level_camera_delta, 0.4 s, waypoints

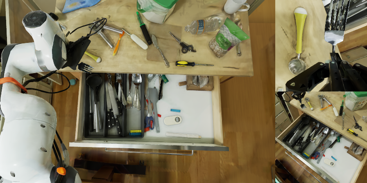R -311 834 310, -2 100 -1, -43 -2 -90, 7. Camera 1127, 0 98 19, 100 0 0

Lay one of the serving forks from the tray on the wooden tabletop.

R479524541501494497493
